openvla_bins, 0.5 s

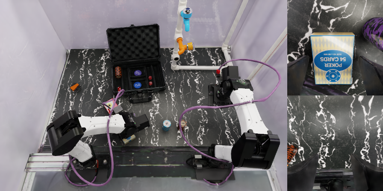R 358 48 908, 5 19 98, 100 6 -6, 57. L -96 195 966, -25 8 97, 85 -45 26, 88. Camera 954, -2 -51 -86

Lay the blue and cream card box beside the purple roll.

128 128 128 128 128 128 163 128 128 128 128 128 128 66
